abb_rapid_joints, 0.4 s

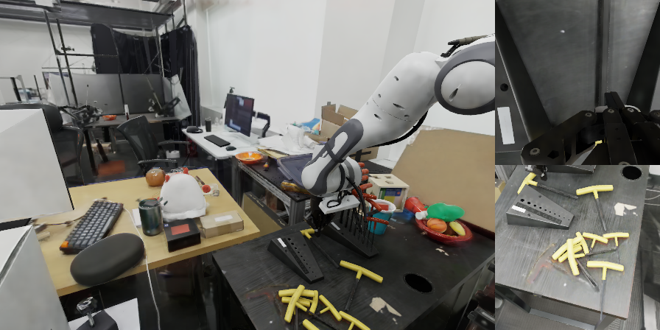R joints 5 66 -14 -86 24 147 -4, 651 -88 59, -3 1 -100, 33 94 0, 1. Camera 251 595 618, 71 -60 -36, -64 -77 1
MoveAbsJ [4.9,66.0,-14.0,-85.7,23.9,147.4,-3.6], vmax, fine, tool0;
g_MoveTo 0.8;

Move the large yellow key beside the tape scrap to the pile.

MoveAbsJ [4.4,68.9,-13.7,-83.5,24.1,148.1,-3.7], vmax, fine, tool0;
g_MoveTo 24.4;
